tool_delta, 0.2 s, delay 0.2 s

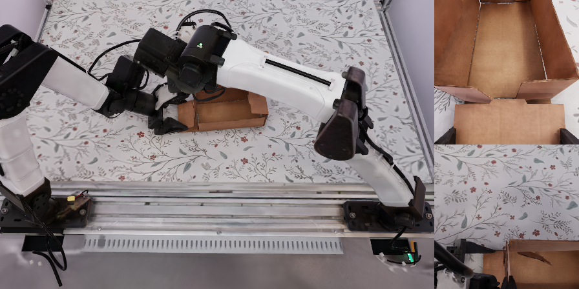R -46 575 468, -4 76 65, 100 -2 9, 0. L -79 730 452, 82 57 7, 8 0 -100, 80. Camera 750, 2 90 45, 100 -2 0

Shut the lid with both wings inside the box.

R501500502499501500499 L500500500500500500489
